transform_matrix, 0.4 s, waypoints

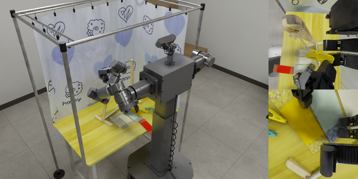R 427 -29 37, -10 -22 -97, -91 -37 18, 84, tips -59 -46 148, -84 -141 146, -60 -161 144, -6 -90 62. L 489 157 403, -30 -16 -94, 81 49 -34, 0, tips -58 103 101, -54 108 108, -26 118 110, -11 105 32. Camera -910 1076 1458, 63 -53 -56, -65 -76 0
right matrix: 0.403 -0.910 -0.101 0.427 -0.901 -0.375 -0.217 -0.029 0.159 0.178 -0.971 0.037; gripper: 0.084; thumb: -0.059 -0.046 0.148; index: -0.084 -0.141 0.146; middle: -0.060 -0.161 0.144; ring: -0.006 -0.090 0.062
left matrix: -0.511 0.806 -0.299 0.489 0.859 0.486 -0.160 0.157 0.016 -0.339 -0.941 0.403; gripper: 0.000; thumb: -0.058 0.103 0.101; index: -0.054 0.108 0.108; middle: -0.026 0.118 0.110; ring: -0.011 0.105 0.032

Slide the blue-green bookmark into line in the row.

right matrix: 0.418 -0.902 -0.109 0.422 -0.892 -0.386 -0.235 -0.028 0.170 0.195 -0.966 0.053; gripper: 0.087; thumb: -0.059 -0.046 0.147; ring: -0.006 -0.089 0.061
left matrix: -0.518 0.796 -0.312 0.491 0.854 0.458 -0.248 0.152 -0.054 -0.395 -0.917 0.402
